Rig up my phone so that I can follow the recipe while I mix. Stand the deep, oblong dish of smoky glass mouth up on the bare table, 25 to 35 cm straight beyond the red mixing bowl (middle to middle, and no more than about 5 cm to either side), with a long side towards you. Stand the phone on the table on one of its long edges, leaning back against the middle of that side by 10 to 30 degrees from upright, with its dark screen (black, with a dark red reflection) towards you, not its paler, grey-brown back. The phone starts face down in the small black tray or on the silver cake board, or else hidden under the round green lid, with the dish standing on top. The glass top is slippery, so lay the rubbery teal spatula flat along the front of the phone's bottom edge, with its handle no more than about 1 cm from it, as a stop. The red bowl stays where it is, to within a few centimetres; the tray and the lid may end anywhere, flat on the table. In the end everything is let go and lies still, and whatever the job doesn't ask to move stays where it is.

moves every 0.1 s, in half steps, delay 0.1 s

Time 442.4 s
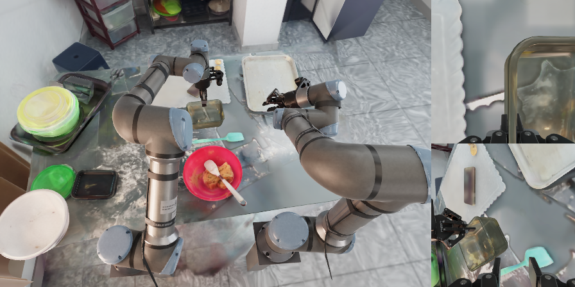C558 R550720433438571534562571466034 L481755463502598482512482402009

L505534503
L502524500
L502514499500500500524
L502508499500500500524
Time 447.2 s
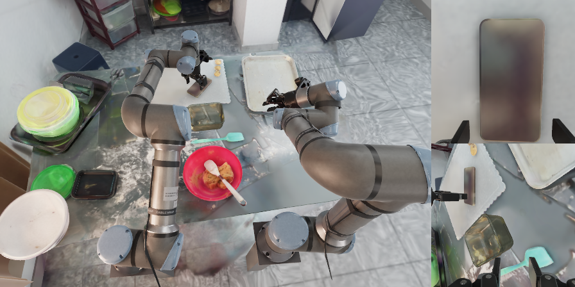C558 R550720433438571534562571466034 L468763501500600500584500446086

L502548499
L502544499
L502538499
L502528499
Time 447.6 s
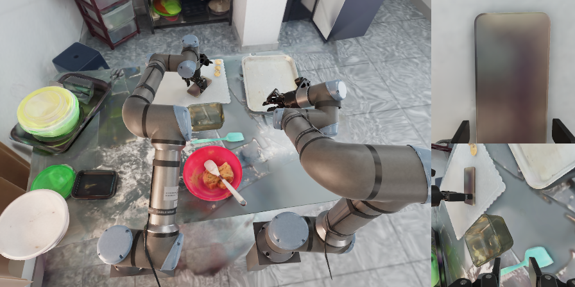C558 R550720433438571534562571466034 L468769501500600500583500445086

L502518499
L502512499500502500460
L502508500500502500460
L502504500500502500460
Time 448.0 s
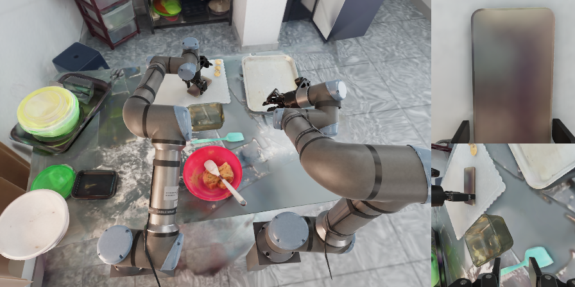C558 R550720433438571534562571466034 L468771501500600500583500445086

hold
L502494500500500500460
L502484499500500500460
L502460499500500500460
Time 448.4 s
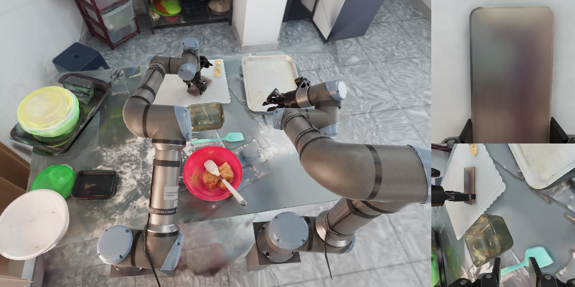C558 R550720433438571534562571466034 L468771501500600500583500444076

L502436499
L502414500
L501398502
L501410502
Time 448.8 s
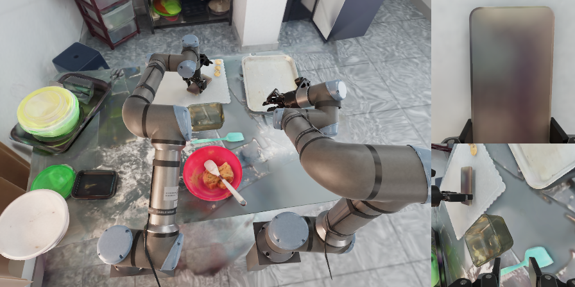C558 R550720433438571534562571466034 L468766501500600499583499444076

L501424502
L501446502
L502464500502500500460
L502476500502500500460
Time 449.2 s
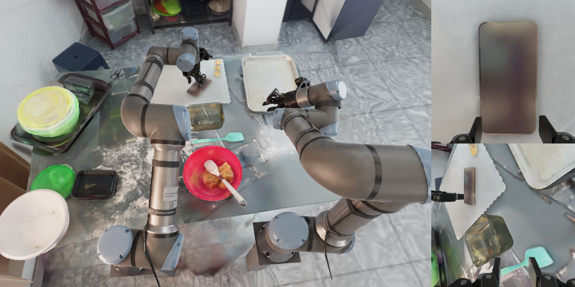C558 R550720433438571534562571466034 L468758501500600499583499444059

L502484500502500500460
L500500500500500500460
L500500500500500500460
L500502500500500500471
